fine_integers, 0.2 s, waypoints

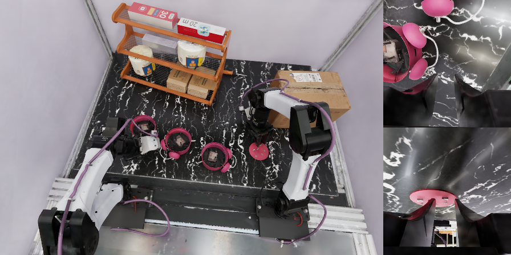R 279 -244 21, -20 -10 -98, 49 -87 0, 30. L 176 269 71, 32 -42 -85, -93 -30 -20, 29. Camera -114 46 882, 45 2 -89, 7 -100 1
27931,-24429,2107,29700,7818,-3351,2952,17551,26920,7057,22918,-17682,7926,2858

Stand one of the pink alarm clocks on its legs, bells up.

27866,-24267,2352,29811,7616,-3227,2810,18678,27360,7494,23220,-17757,8537,2835
